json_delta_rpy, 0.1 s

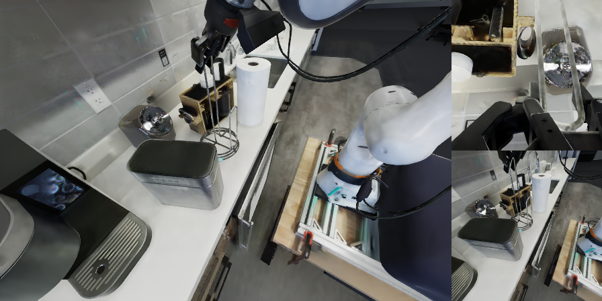R 481 141 371, 57 -3 -82, 5 100 0, 34. Camera 189 489 539, 38 -52 -76, -85 -51 -8

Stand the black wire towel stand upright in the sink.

{"arm": {"position": {"x": -9.9, "y": -8.1, "z": 0.7}, "rotation": {"roll": 0.0, "pitch": 0.0, "yaw": -0.2}, "grip": 0.00}}
